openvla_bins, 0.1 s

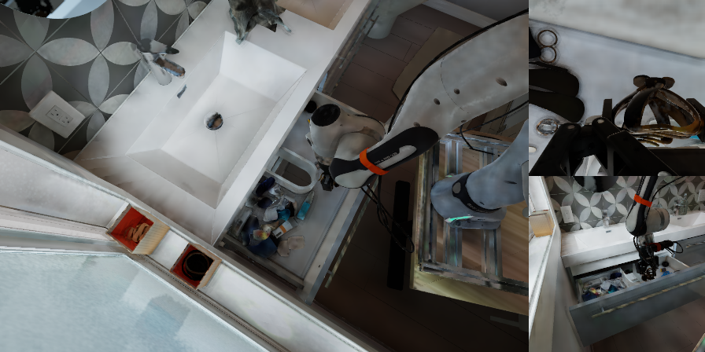R 236 8 925, 28 44 85, -31 88 -36, 70. Camera 751, -1 -30 -95

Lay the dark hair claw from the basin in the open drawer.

129 132 137 128 128 128 87
